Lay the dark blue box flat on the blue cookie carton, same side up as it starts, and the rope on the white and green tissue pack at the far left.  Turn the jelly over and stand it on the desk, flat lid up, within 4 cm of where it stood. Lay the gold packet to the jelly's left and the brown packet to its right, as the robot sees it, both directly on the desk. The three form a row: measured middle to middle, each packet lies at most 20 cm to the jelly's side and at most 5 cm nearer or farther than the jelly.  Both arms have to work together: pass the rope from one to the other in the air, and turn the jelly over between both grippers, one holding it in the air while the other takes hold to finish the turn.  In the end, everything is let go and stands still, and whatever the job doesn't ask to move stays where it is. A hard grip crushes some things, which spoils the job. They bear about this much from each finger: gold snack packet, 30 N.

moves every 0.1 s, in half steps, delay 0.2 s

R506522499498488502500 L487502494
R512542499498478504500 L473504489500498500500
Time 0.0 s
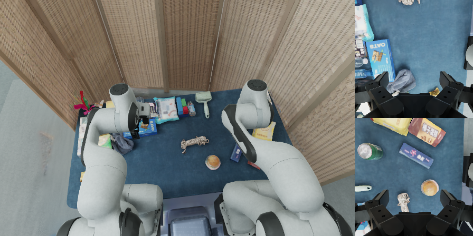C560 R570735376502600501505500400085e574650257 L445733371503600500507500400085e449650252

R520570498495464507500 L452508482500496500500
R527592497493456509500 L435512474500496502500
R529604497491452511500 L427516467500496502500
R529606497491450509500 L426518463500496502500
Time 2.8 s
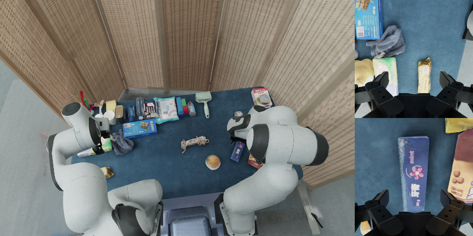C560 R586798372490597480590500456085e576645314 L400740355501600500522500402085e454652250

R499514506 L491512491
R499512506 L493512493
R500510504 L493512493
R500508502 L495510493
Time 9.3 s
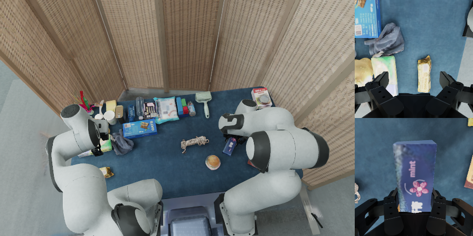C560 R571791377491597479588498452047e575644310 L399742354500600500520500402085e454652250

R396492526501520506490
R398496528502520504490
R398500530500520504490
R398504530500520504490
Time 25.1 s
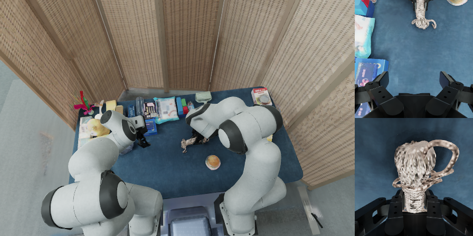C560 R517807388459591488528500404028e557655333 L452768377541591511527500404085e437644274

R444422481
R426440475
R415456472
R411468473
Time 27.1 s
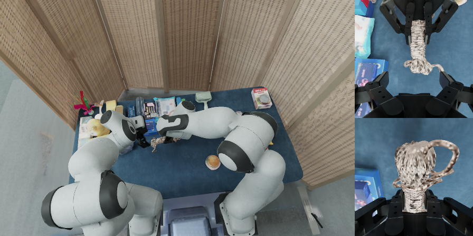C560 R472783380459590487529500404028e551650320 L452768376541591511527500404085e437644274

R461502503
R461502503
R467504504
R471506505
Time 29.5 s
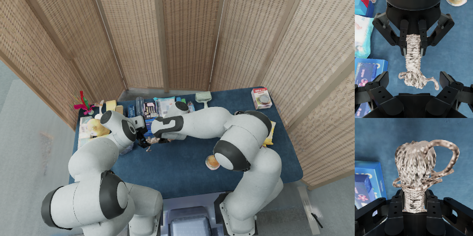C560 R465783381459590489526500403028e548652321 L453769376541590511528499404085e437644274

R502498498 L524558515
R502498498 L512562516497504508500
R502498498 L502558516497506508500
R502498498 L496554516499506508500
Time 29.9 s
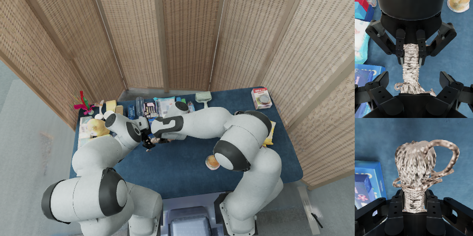C560 R465783381459590489526500403028e548652321 L459772376543589513530500405085e437644277

R502498498 L494548517499506508500
R502498498 L494544517499506506500
R502498498 L494540519499506506500
R502498496 L492538519499506506500
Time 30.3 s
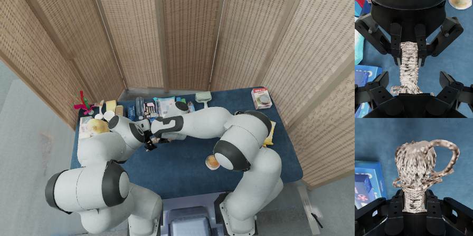C560 R465783381459590489526500403028e548652321 L460777376543589513530499405085e437643283

L489536521499504508500
L489534521499504508500
L489530521501506508500
L489526521501506508500
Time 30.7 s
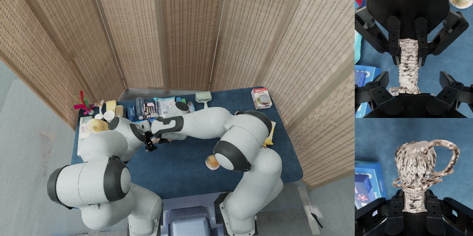C560 R466783381459591489526500403028e548651321 L460779376544589513531499405085e438643286

L490524519501506508500
L490522519499506508500
L492522519499506508467
L492522515497504508467
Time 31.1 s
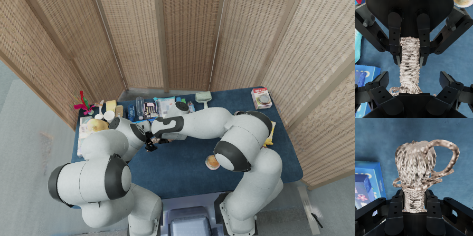C560 R466783380459591489526500404028e548651321 L460780376543589513530499405085e438643287

L493522509497504506460
L494520501496502503468
L495514495498500502460
L497506496498500500460
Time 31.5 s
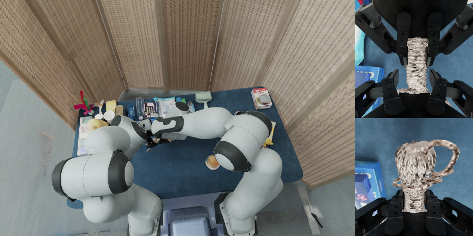C560 R466783380459591489526500404028e548651321 L459782379541590513528501404047e439642291

R494500497 L494500499500498500467
R493498495 L492498499500498500475
R493498495 L492498499500498500475
R493498495 L492498499500498500475
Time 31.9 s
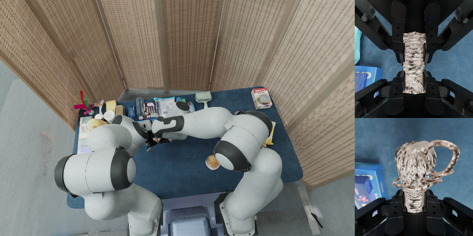C560 R467783381459591489526500403028e548651321 L460783379541591511527499404025e440642293

R493498495 L492498499
R493498495 L492498499
R493498495 L492498499
R494498497 L494498501
R494498497 L494498501
R494498497 L494498501
R494498497 L494498501
R494498497 L494498501
R494500497 L494498501
R494500497 L494498501
R494500497 L494498501
R494500497 L494498501
R494500497 L494498501
R494500497 L494498501
R494500497 L494498501
R494500497 L494498501
R494500497 L494498501
R494500497498498500540 L494498501
R494500497498498500540 L494498501
R494500497498500500540 L496498502
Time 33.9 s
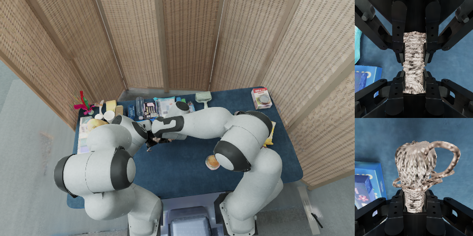C560 R466783381459591489526500404028e548651321 L460783379541590511528499404025e440642293

R498500502500500500540
R515482512502502498535
R530462520500504498522 L502498496
R550442522498506500510 L480498496
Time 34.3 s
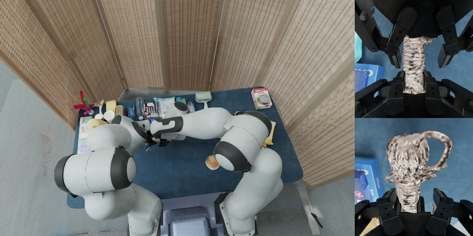C560 R464782379459590487528500404069e548651320 L459783379541591512528500404025e440642293

R566428524494508501500 L458498499
R588438523487514505500 L432498500
R604454521481516506500 L415500502500504500490
R615474516475520507500 L407500503
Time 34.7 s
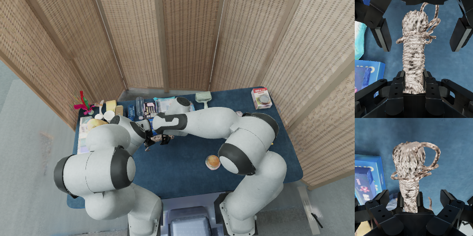C560 R467774381457589485528498404085e552649317 L455783380540591513530500404025e440643293

R613486514473522511500 L407500503498506500490
R609490513472522515500 L409502501496506500490
R603492512472522517500 L411502503496506500490
R601490514472522519500 L411502503496508500490
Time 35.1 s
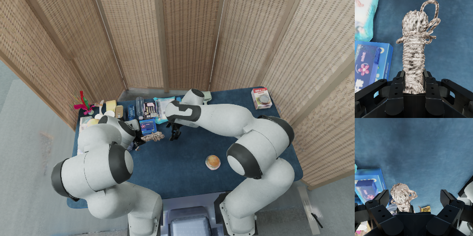C560 R482769383453586477521486403085e559646314 L441783380540591514530501405025e438643294

R599488514472522519500 L409504503496508500490
R597486516472522519500 L409504503496506500490
R595486516472522519500 L407504503496506500490
R593486517472524519500 L409504501496506500490
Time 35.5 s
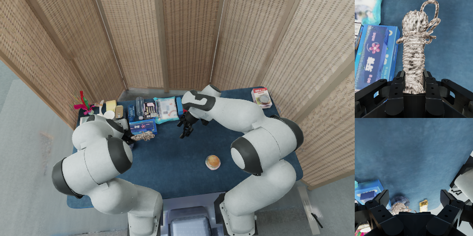C560 R497767385446578468514471405085e563646315 L426783382540590514529502404025e438643299

R592486521472524519500 L409504501494508499490
R590488525472524519500 L409504503494508499490
R589492529472522519500 L409504503494506499490
R589496531472522517500 L409504505496506500490
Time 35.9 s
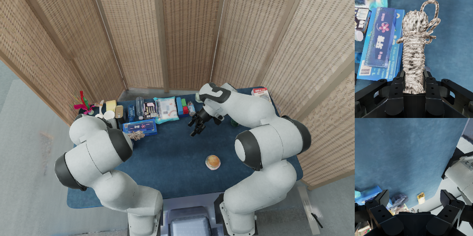C560 R512764385437568462508457410085e568646317 L412783382541590514528502404025e437645305

R591500533470522516500 L409504505496506500490
R593504533470522516500 L411504505496506498490
R595504534468522514500 L410504507
R597506534466522514500 L410504507
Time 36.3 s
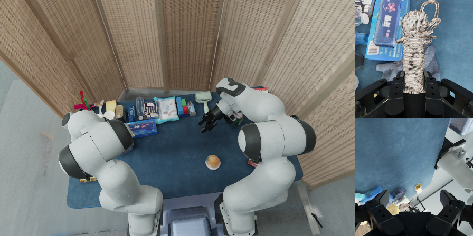C560 R525760386428556459504445417085e571647320 L397783383540591512526501403025e436647314

R599504534466520512500 L410506507
R601506532466520512500 L411508503
R601506532466520512500 L411508501
R603506531465518510500 L414512496
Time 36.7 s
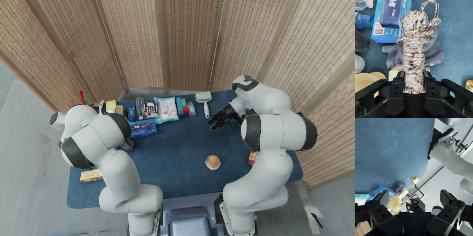C560 R539758388419542459502433426085e576650327 L382783383540591510525500403025e433651323

R605506529465518510500 L416516492
R605508529465518510500 L436534492
R606508527465516510500 L456550497
R606508525464516512500 L481554504
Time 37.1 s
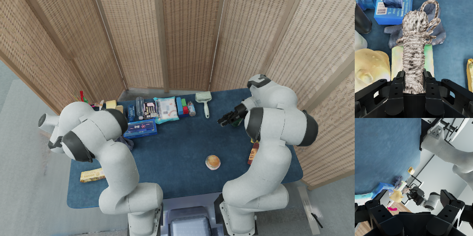C560 R552755391413529461501421438085e581654335 L368785381539591510525500403025e429656330

R602510524467516510500 L499550510
R580514524475512507500 L506534513
R570516523477512505500 L506520515
R558514521479510506500 L503512512
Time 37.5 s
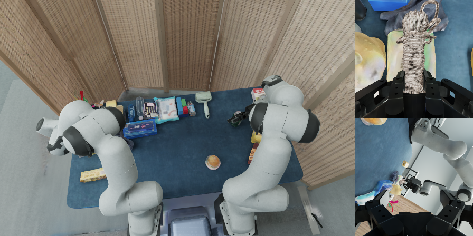C560 R566753393408517464503413451085e587660341 L363793379540591509525498403025e425662336

R554512521481510504500 L501508512
R550512520483510504500 L501508510
R540512519488510503500 L501506510
R536512518490510503500 L501504510504500500514
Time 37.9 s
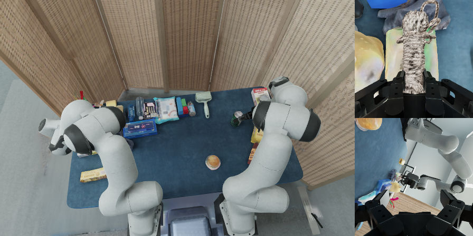C560 R573753394407511466504409459085e592664345 L364796379541591508524498403025e424663338

R532514520490510503500 L501504510504500500505
R530512520490510503500 L501504510504500500505
R532514520490510503500 L501504508
R532514522490510503500 L503504508
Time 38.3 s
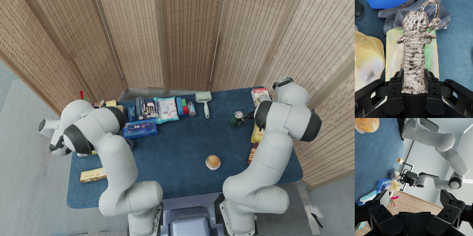C560 R577752394406508467505407463085e594666346 L364796380541591509524498403032e424664338

R530514522492510503500 L503504506
R524514521494510503500 L503502506502498500506
R520516521494510501500 L503502504500498500506
R514516520496510502500 L504500502500500500511
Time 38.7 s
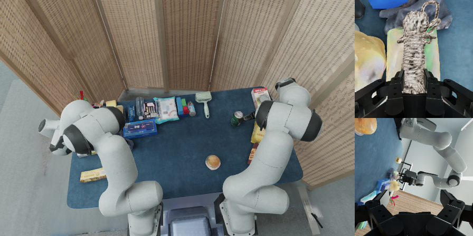C560 R580752394406506468506406466085e595667347 L364797380541591510524500403031e424664338

R512514520496508502500 L502500500500500500505
R512514520496508502500 L502500498500500500515
R512514520496508502500 L500498496500500500510
R512514516498508500500 L500498496500500500509
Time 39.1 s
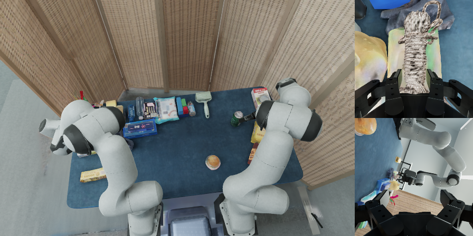C560 R581752395405505468506406467085e596668347 L364797381541591510524500403042e424664338

R509510509 L500498496
R505506505 L500498496
L500498496
L500498496
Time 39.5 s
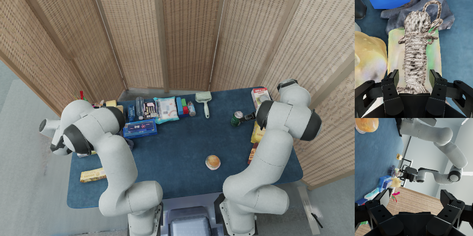C560 R582754397404505471505405468085e597669349 L364797381541591510524500403052e424664338

R496496500 L500498496
R496496500 L500498496
R496498500
R496498498
R496498498
R496498498
R496498498
R496498498
R496498498 L502474500
R496498498 L502452500
L502424500
L506400499
L520386500498500498500
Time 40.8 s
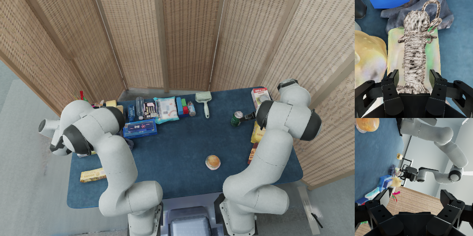C560 R582754397404505471505406468085e597670349 L363796381540591511524501403052e424663337

L534384502498502498500
L561402499498508498533
L583422498498512498533
L601448496496516500531
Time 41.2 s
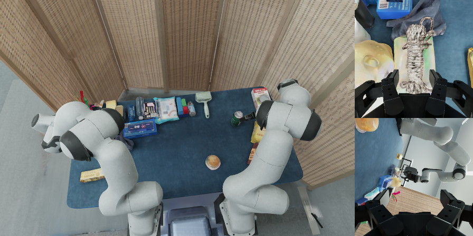C560 R582753397404505472505405468085e597669349 L363782381540591510521502402053e426657330

L610466493496518500519
L610478493498520502506
L606484493500520504500
L603484494500520504500
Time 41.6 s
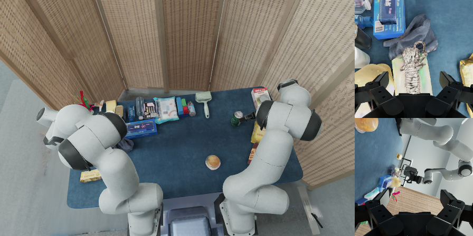C560 R582753397404505472505405468085e597669348 L375775381541591506511502401085e431651321

L603484496502520504500
L603482498502520504500
L603480498502520504500
L603480496502520504500
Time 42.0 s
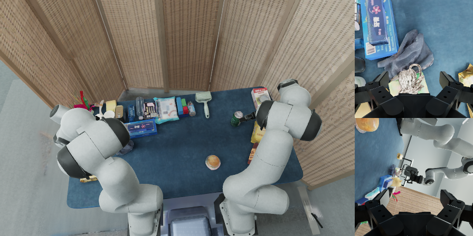C560 R582754397404505472505405468085e597669348 L390775381541591501498502400085e434647313

L601480496502520504500
L599480496501520506500
L597482496501520506500
L597484496501520506500
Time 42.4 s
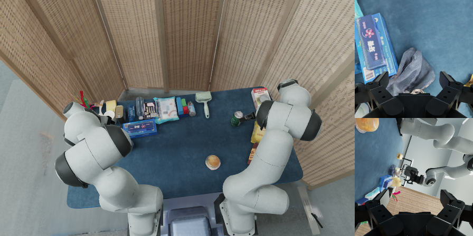C560 R582754397404505472505405468085e597669348 L405775381540592497485503401085e436645306

L597484494501520506500
L597486494501518506500
L595486493503518506500
L596488491503520506500
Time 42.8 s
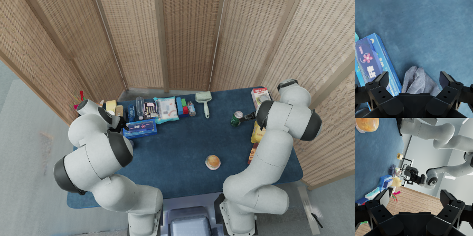C560 R582754397404505472505405468085e597669348 L419774380538592492473503404085e438643301

L594488489503520506500
L594490489501520506500
L592490489501520506500
L592492489501520506500
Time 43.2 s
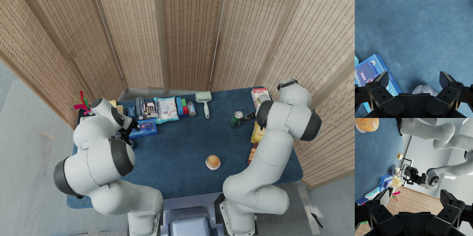C560 R582754397404505472505405468085e597669348 L434775380536593489461504408085e440643297

L592492487503518508500
L592494487503518508500
L592494485503518506500
L592494485503520506500
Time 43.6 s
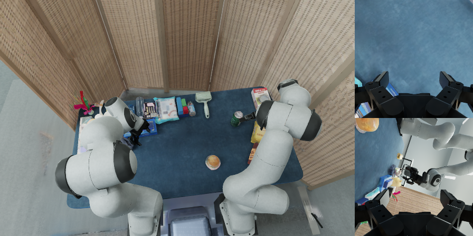C560 R582754397404505472505405468085e597669348 L448776378533593485449504414085e441643295

L592496485503518504500
L594498485503518504500
L595498483503516504500
L597500483502516502500
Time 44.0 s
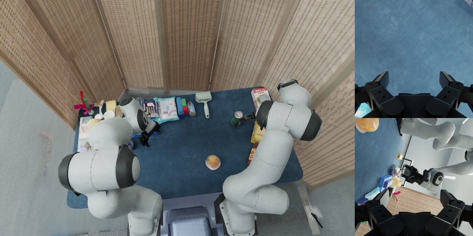C560 R582754397404505472505405468085e597669348 L462777376528594482438504421085e443642295

L599500484502516502500
L599504484502516502500
L599508484502516502500
L599512484502516504500
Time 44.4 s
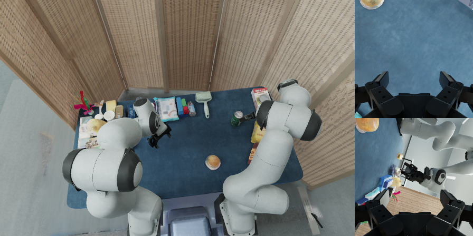C560 R582754397404505472505405468085e597669348 L475778373525595480429504430085e445642295

L599516484502516504500
L599522484500514504500
L599524484500514504500
L598526486498516504500
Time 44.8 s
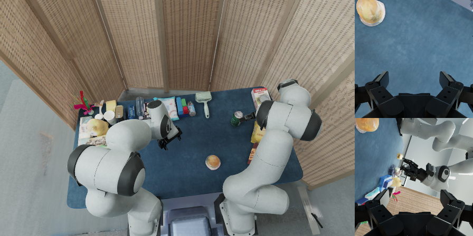C560 R582754397404505472505405468085e597669348 L489778369521596480421505439085e448642295

L600526490498516504500
L604524492498516504500
L606524493500516504500
L608526491499514506500
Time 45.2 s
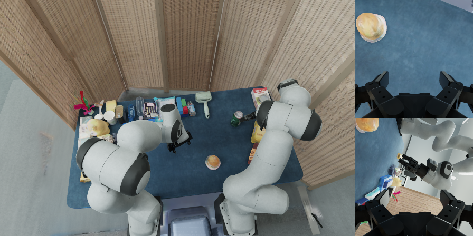C560 R582754397404505472505405468085e597669348 L501781365518596478414504449085e453643298

L608526489500514504500
L608526489498516504500
L608526489498516504500
L608526489498516504500
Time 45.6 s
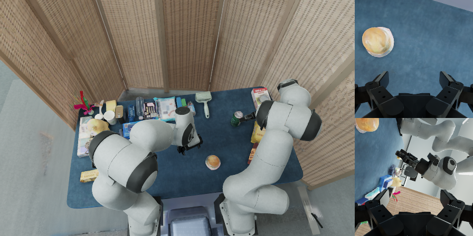C560 R582754397404505472505405468085e597669348 L515784361514597478409503459085e459644302

L610528489499516506500
L608530489499516506500
L604530490501516506500
L579524497501512506500
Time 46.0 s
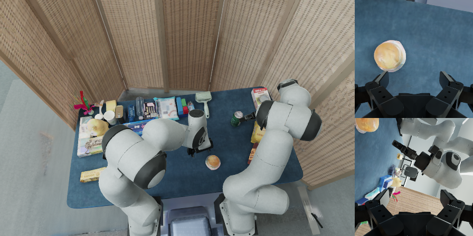C560 R582754397404505472505405468085e597669348 L528786358511597476405503469085e465646307

L568528500501508506500
L558530501501508506500
L554532501501506506500
L550530500501504506500
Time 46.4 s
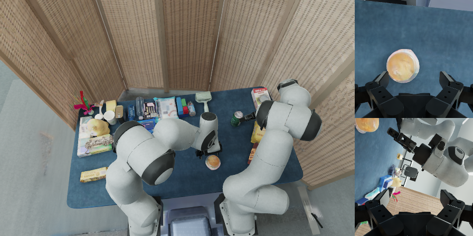C560 R582754397404505472505405468085e597669348 L539789355508597476403502477085e471649311

L540530503
L532530506
L523530507
L519528506
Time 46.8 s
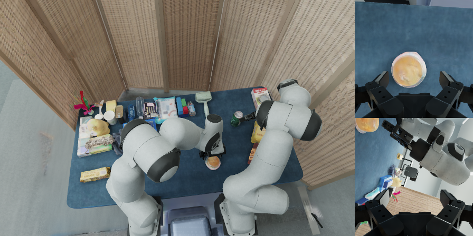C560 R582754397404505472505405468085e597669348 L543793354506597476402501481085e475651313

L519528506
L521526507
L522524505
L522518505
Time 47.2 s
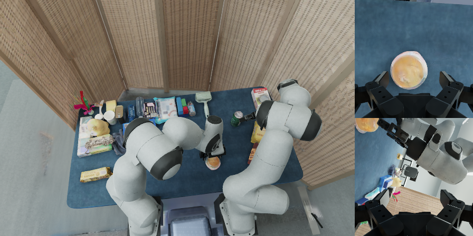C560 R582754397404505472505405468085e597669348 L543796354506597476402501481085e477652315

L522514505
L519510506
L519506506
L519506506
